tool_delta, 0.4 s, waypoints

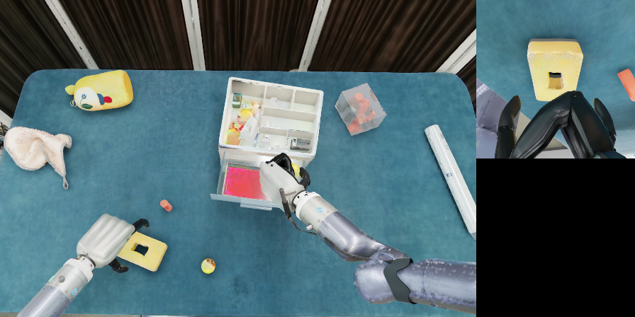R 127 688 238, 47 80 37, -87 34 37, 25, tips -24 98 108, -43 122 132, -38 81 81, -50 80 67, -57 81 48. L -243 793 78, 47 87 -17, 36 -1 93, 95, tips 21 73 137, 31 154 143, 32 78 86, 43 79 71, 57 78 60. Camera 863, 0 93 36, 100 0 0

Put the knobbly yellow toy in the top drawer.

R502501505500499501514t499499501i500503501 L500500500500500500500
